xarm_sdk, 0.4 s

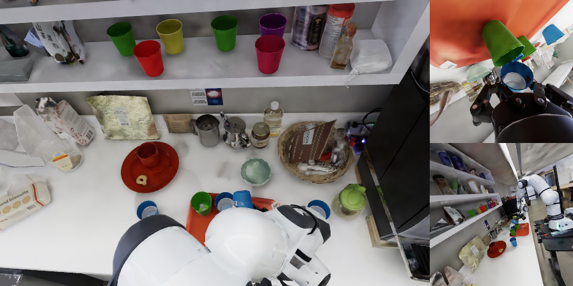R 484 -178 139, 72 57 -39, -37 79 49, 68. Camera 138 -199 1029, 56 12 -82, 7 -99 -11
arm.set_servo_cartesian([484.1, -177.8, 139.3, 128.2, 51.5, 160.1])
arm.set_gripper_position(653)

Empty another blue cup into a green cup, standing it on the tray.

arm.set_servo_cartesian([484.0, -177.9, 150.2, 127.1, 53.8, 158.5])
arm.set_gripper_position(270)
